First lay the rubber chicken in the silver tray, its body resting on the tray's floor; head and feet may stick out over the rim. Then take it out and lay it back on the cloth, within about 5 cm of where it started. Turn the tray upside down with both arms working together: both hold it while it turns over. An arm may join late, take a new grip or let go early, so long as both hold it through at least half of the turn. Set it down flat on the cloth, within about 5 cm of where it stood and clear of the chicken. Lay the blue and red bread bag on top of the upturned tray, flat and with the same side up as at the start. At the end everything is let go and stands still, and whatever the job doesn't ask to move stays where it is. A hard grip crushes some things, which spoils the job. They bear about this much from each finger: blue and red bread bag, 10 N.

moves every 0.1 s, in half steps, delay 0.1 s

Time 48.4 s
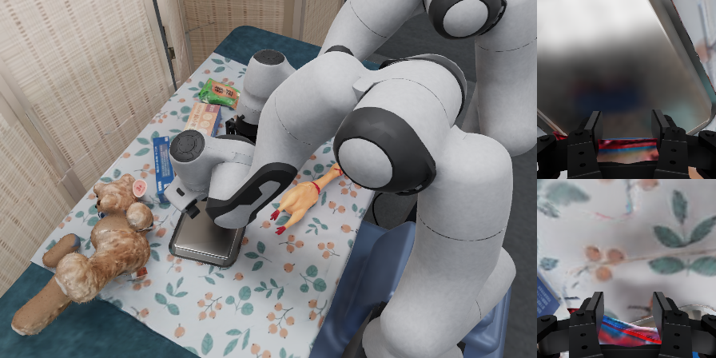C555 R484730430476597493577514438040e587598423 L468730390504597524430486570040e545593337

R469496442 L483496443
R471496444 L483498445
R473500448 L485500449
R476502457 L488502457
R478504463 L490504463
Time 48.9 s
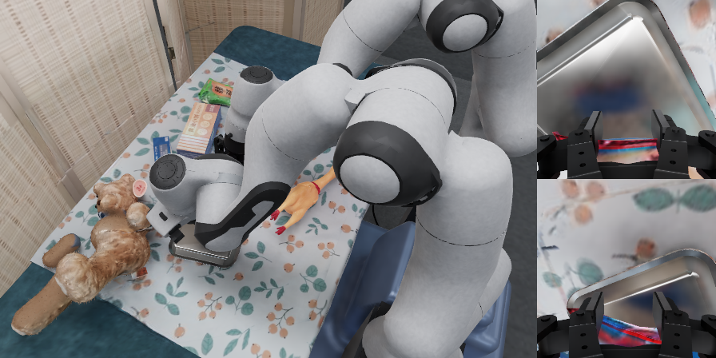C555 R477730414477597492577514438040e583600417 L461730374504597524430486570040e542593333

R480500469 L492504470
R487498485 L499502486
R492506494 L502510494
R494512498 L504516498
R492514496 L502520496
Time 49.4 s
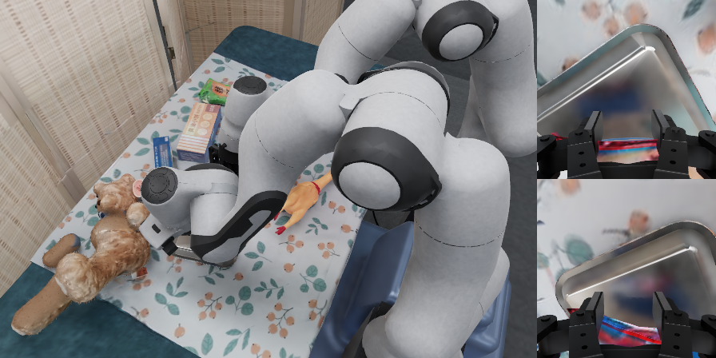C555 R475732410477597493577513438040e581602414 L459731370504597524430486570040e541593332

R492510496 L502516498
R494506498 L504510500
R494506500 L504512500
R494508500 L504514500
R494508502 L504514502
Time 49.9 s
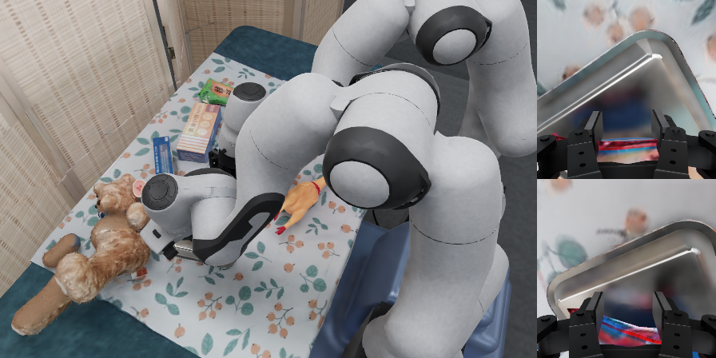C555 R475735409477597493577514438040e579604414 L459735369504597524430486570040e539595334

R494502500 L504508502
R494498500 L504502502
R496496500 L504500500
R496496500 L506500500
R496496500 L506500500
R496496500 L504500500
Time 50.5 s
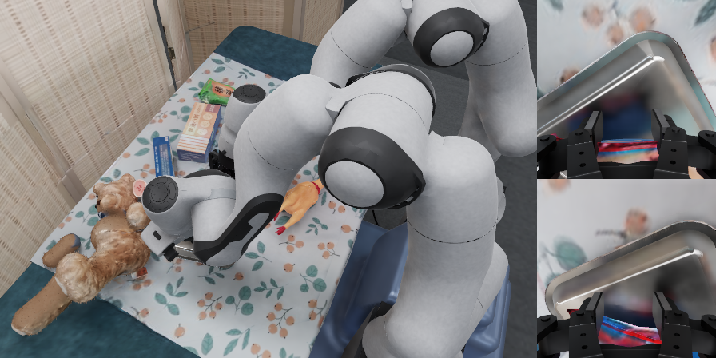C555 R474736409477597493577514438040e578605414 L459736369504597524430486570040e538595334

R496498500 L504498500
R496498500 L504498500
R500498508 L500498494
R501496514 L499500488
R505494522 L493498480
R509494526 L490494471
R512474529 L490474469
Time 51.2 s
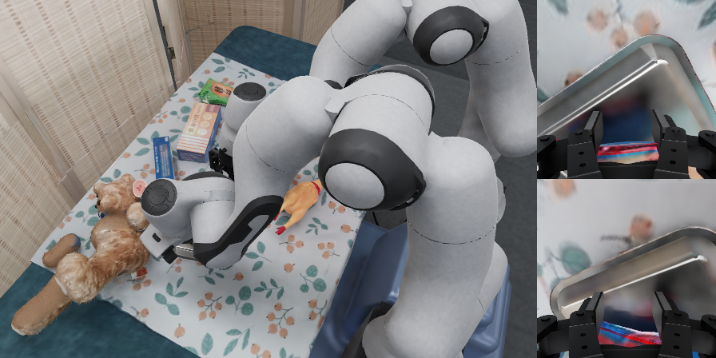C555 R475736412477597493577514438040e580603415 L458736367505597524430486570040e539594332

R511456527 L490456469
R511420527 L492422472
R513400527 L494402472
R513390527500498498540 L496390472498500498540
R515394527500498498540 L496394470498500498540
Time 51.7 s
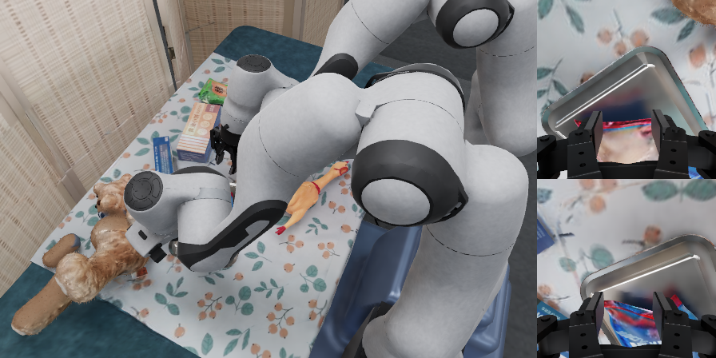C555 R476719417476597492577514438041e587597417 L456719362505597525430485570042e544589325

R509444519500500500540 L495444478496500500540
R505486510500500500533 L497486490498500500532
R504514504500500500524 L500516498498498500524
R498504504500500500514 L496508496498498502514
R500494506500500500505 L496498494498500502505
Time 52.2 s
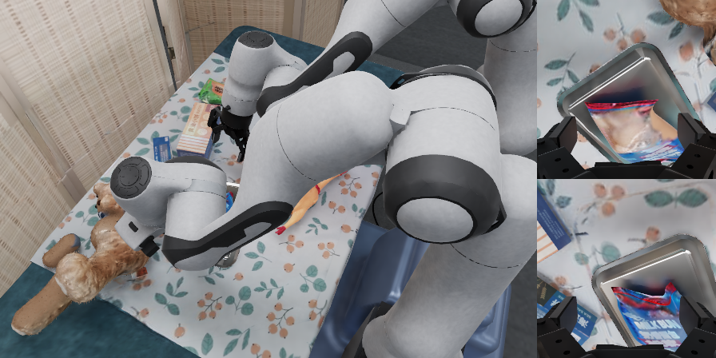C555 R478709419476597492577514438083e594592417 L456709360506597525430486570082e550585319

R502496506 L498498492
R502500506 L500502494
hold
hold
hold
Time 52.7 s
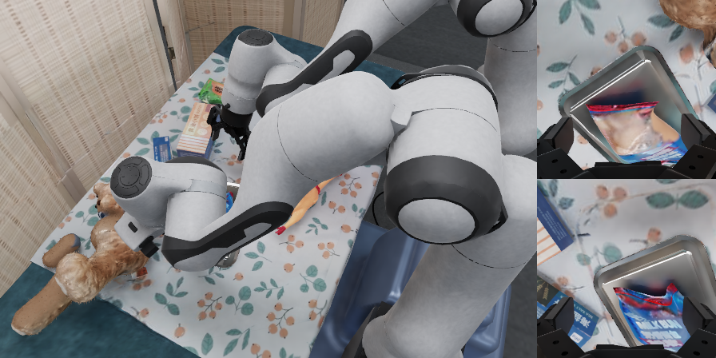C555 R478708419477597492577514438085e594592417 L456709359505597524430487570085e550585319

hold
hold
hold
hold
hold
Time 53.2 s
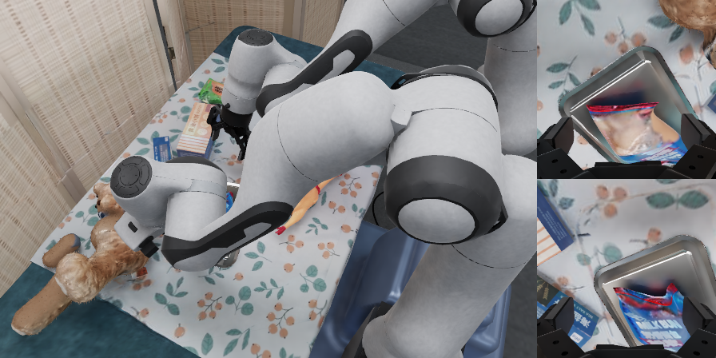C555 R478708420477597492577514438085e594592417 L455709359505597524430487570085e550585319

hold
hold
hold
hold
hold
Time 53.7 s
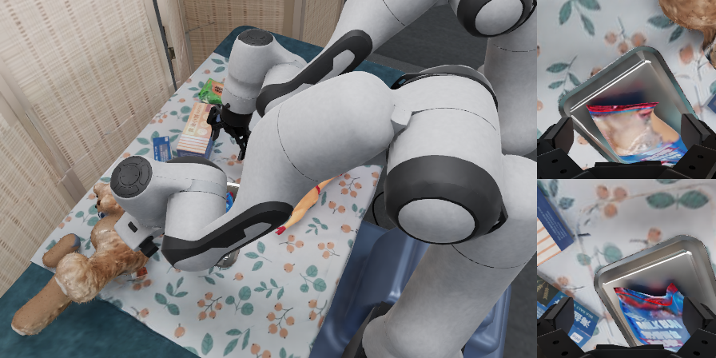C555 R478708420477597492577514438085e594592417 L455709359505597524430487570085e550585319

done
